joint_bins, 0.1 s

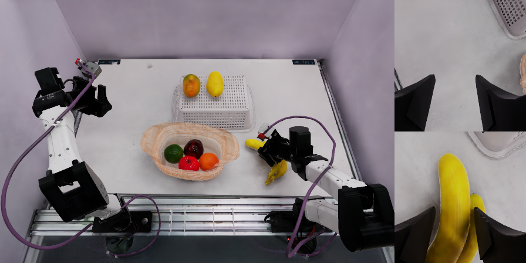R joints 8 63 17 5 -28 -38, 262 -210 43, 59 54 -59, 77 -59 23, 53. L joints 26 78 74 -46 39 35, 340 369 239, 73 -34 -59, -42 -91 1, 59. Camera -204 30 933, 52 2 -85, 0 -100 -2

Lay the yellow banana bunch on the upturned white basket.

129 128 128 128 128 128 160 128 128 128 128 128 128 179
